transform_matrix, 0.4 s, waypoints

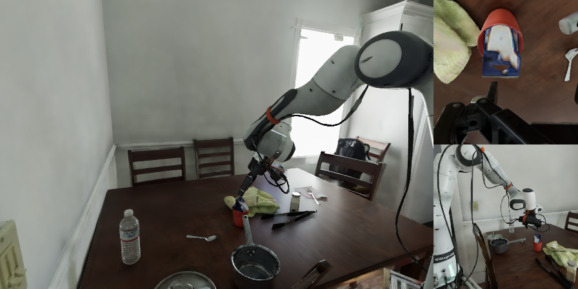R 612 -182 189, 38 13 -91, -26 97 3, 86. Camera 175 569 590, 60 -77 -22, -78 -62 3
matrix: -0.887 -0.255 0.385 0.612 -0.222 0.967 0.128 -0.182 -0.405 0.028 -0.914 0.189; gripper: 0.086

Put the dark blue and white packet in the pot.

matrix: -0.846 -0.215 0.488 0.599 -0.184 0.977 0.110 -0.226 -0.501 0.004 -0.866 0.185
